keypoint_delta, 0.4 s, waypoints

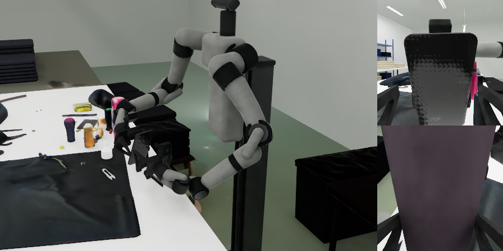R -186 644 1490, 58 43 -69, -77 0 -64, 78. L -154 620 1446, -57 -43 70, 77 0 63, 89. Base. Camera 824, 0 34 94, 100 0 0

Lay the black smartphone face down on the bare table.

R526506470467558524489560541 L531484429482540510481545497 B500500498
